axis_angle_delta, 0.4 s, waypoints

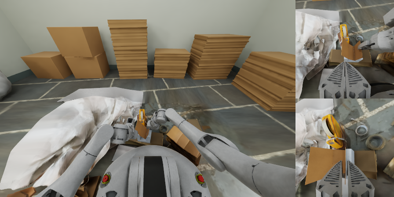R 546 15 200, 31 25 -92, -14 -94 -30, 19. L 448 136 287, 50 -7 -86, -14 -99 0, 0. Base. Camera 45 25 976, 78 0 -63, 0 -100 0

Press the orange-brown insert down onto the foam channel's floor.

right position: -0.6 -0.5 1.7; rotation: -0.31 -0.73 0.61 0.2; gripper: 2.0
left position: 0.1 0.1 0.1; rotation: 0.72 0.47 -0.51 0.5
base: 0.0 0.0 0.0
